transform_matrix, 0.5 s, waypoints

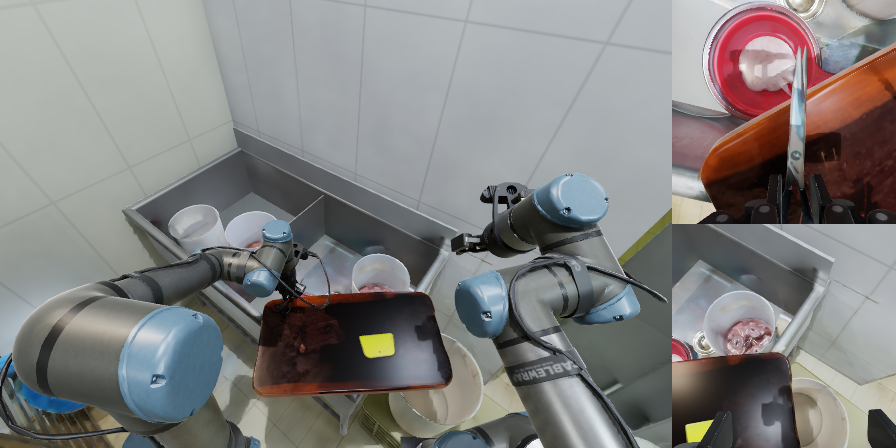R 372 -368 777, 45 -1 -89, -1 -100 1, 88. L 435 116 436, -2 -1 -100, -35 -94 1, 22. Camera -84 -68 1323, 69 4 -72, 5 -100 0
right matrix: 0.891 -0.005 0.453 0.372 0.001 -1.000 -0.015 -0.368 0.453 0.014 -0.891 0.777; gripper: 0.088
left matrix: 0.938 -0.345 -0.017 0.435 -0.346 -0.938 -0.007 0.116 -0.014 0.012 -1.000 0.436; gripper: 0.022

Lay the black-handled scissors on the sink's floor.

left matrix: 0.939 -0.345 -0.002 0.586 -0.345 -0.939 -0.004 0.105 0.000 0.004 -1.000 0.376; gripper: 0.000
